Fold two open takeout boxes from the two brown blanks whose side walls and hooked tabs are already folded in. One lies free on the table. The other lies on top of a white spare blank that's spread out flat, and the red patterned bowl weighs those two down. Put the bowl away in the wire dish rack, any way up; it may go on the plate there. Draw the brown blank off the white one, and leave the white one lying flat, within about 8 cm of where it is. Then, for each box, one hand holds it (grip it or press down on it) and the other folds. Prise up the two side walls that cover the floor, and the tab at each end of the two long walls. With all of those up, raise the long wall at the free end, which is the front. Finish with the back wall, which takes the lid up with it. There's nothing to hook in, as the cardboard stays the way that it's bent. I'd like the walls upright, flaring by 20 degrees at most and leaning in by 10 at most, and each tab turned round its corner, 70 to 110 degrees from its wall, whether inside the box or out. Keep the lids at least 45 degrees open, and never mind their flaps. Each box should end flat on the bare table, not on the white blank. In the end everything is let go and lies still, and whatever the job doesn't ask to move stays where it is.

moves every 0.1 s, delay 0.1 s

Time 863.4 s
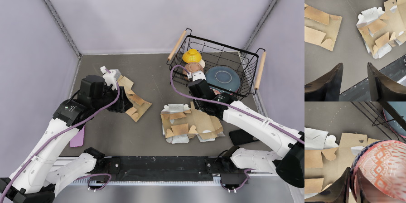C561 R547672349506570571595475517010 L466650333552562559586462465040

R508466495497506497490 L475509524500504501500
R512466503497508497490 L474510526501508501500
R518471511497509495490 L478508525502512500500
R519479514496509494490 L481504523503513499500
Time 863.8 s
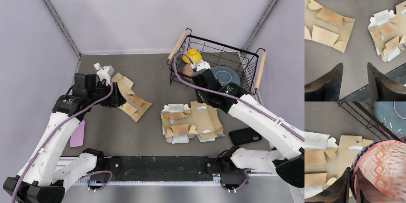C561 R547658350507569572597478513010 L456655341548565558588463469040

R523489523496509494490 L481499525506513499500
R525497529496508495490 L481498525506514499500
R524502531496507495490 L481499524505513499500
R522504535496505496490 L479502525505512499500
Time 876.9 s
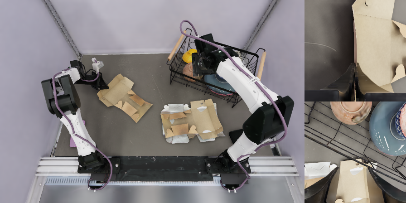C561 R549659378507579561599489503045 L422703390568563539571459442002

R466497467496492510508
R465499468496492511508
R460502464495491511506
R466500469496492510500
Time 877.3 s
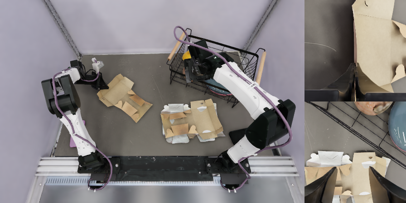C561 R539661370497581558599495512053 L422703390568563539571459442002

R464499471497492511508
R463498472497492512508
R458500470497491513506
R463497475498492512500
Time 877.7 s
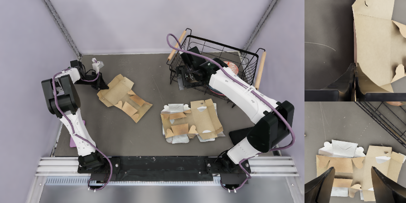C561 R529664363487584553598502521061 L422703390568563538571459443002

R463497475498492512508 L503500491
R462496475498492512508 L506501480501501501498
R456497471498491513506 L509503469501502501499
R462496475498492512500 L507497475503502501498
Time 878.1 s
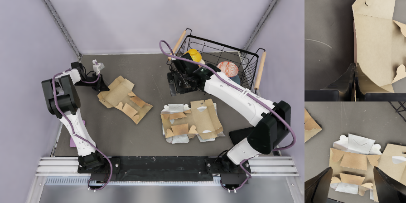C561 R520666356478584549595509529068 L424705386568563536570456444002

R465496476498493512500 L505493476505502502498
R467496478497494512500 L506495475505503502498
R464497476497493512507 L509498466504503502498
R460497473497491512507 L510498464505504502498
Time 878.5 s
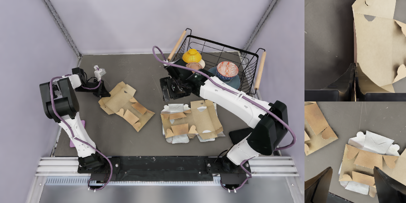C561 R510668351469584545592515535069 L427705377569563534569456443002

R457500472496490512513 L509498466505503502498
R455502470495490512509 L509499468505503502498
R453505469494490512506 L508500470505503502498
R462506475495492510500 L506499478505503502498
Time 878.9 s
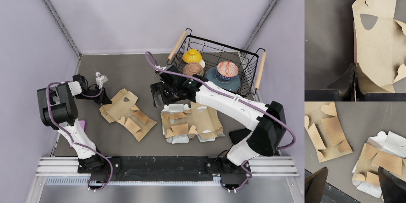C561 R500668344458581540587524544083 L430705365570563532567456440002

R462509475494492509508 L503499488504502501498
R461509474494491510508 L500499497504501501498
R455508471494490511506 L499499499503500501498
R462507473494491509500
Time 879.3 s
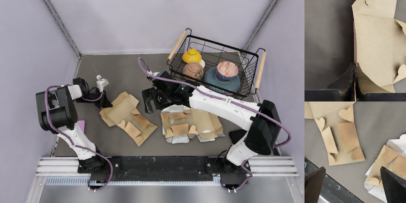C561 R490671338449579534581531550091 L431705361570563532566458438002

R461507473494491509500
R460506473494491510500
R455507470493489511500
R462506473494491510500 L499498501
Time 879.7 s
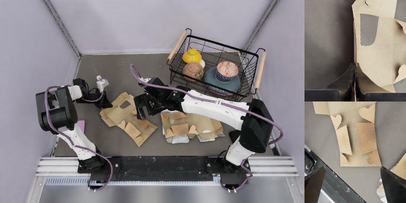C561 R480674331442577527575537555091 L431705360570563532566458438002

R462510476494491510500 L499499501
R461513479494491510500
R458517479494491510500
R464516480495492508500
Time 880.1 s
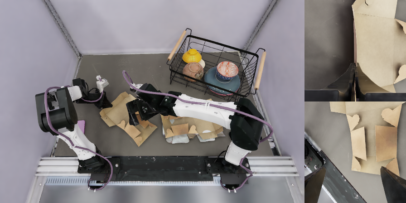C561 R470679327435574520568544559091 L431705360570563534567460437002

R471514486496494507500
R477510493497496507500
R480511497498497506500
R483513497497498504500
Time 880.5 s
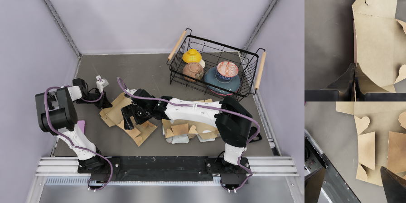C561 R463685324432572515564547561091 L431705360570563534567460437002

R486511496497498503500
R487508496497498503500
R488504496498498504500
R487503496498498504500
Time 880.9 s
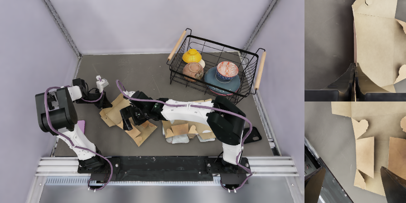C561 R461690325433572515564547561091 L431705360570563534567460437002

R488503496498498504500
R488504496498498504500
R489502495497498503500
R491499495497498503500
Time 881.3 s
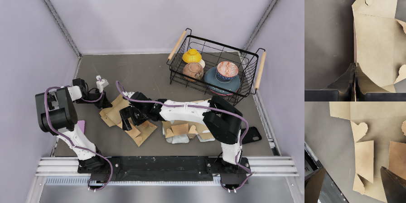C561 R460693326432572515563547561091 L431705360570563534567460437002

R492497494497498503500
R492494494498498504500
R492494495498498504500
R492494495498498503500
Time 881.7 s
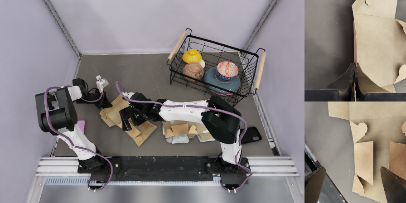C561 R460694326432572515563547561091 L431705360570563534567460437002

R493495495498499503500
R494496496
R495496497
R496497498
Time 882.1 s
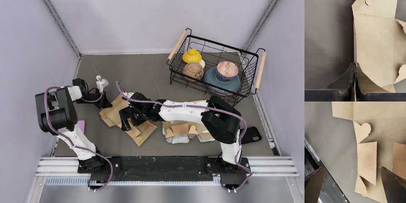C561 R459693325430571513562550561091 L431705360570563534567460437002

R497498499
R498498500
R499498501
R499498501
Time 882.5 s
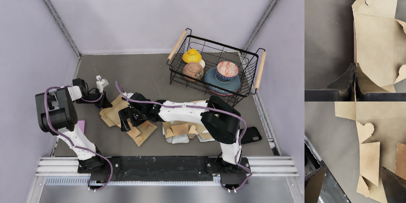C561 R458693324430570512561551561091 L431705360570563534567460437002

R500498501
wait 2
R500502499
R501505498500499500500
R501507496
R502510495
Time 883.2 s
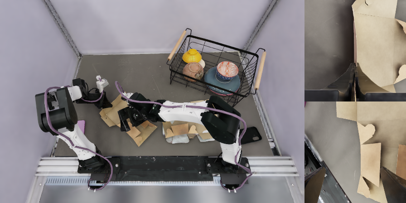C561 R457692324429569513561551561091 L431705360570563534567460437002

R504512494500498499500
R505516494
R507521495499499497500
R509524495498499496500
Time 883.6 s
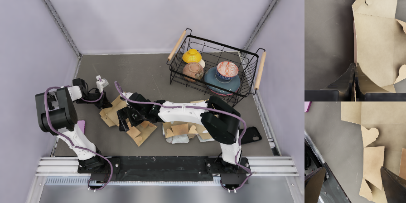C561 R456691324427567513559552562091 L431705360570563534567460437002

R510527494498499496500
R510526494498499496500
R509522495499499497500
R508520495499499497500
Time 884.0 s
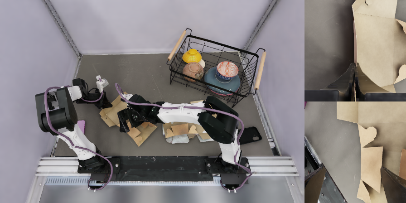C561 R456695324428568513559551562091 L431705360570563534567460437002

R508520495499499497500
R508520494499499497500
R509522493498499496500
R509522492498499496500
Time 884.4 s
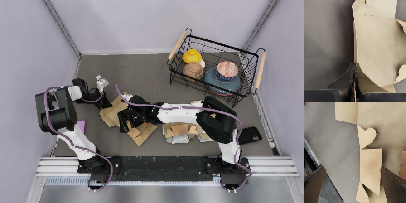C561 R455696324427568513559551562091 L431705360570563534567460437002

R508521492498499496500
R508520493499499496500
R509520493499499497500
R509520494499500497500
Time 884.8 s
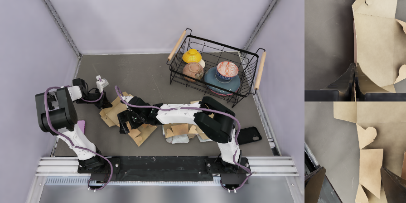C561 R455698323428568512559551562091 L431705360570563534567460437002

R510521495499500496500
R510521495499500496500
R510521495498500496500
R510521495499500496500
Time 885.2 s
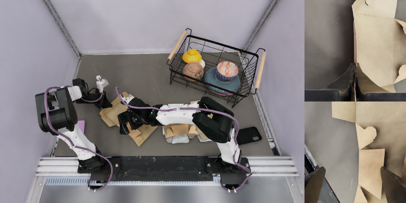C561 R455700323427568512559551563091 L431705360570563534567460437002

R510522495499500496500
R511520495499500496500
R511519495498500496500
R511517496498500496500
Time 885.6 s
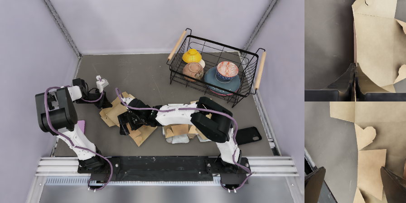C561 R455701323427567512558552563091 L431705360570563534567460437002

R511516495498500496500
R511516495498500496500
R512517495498500496500
R511516495498500495500
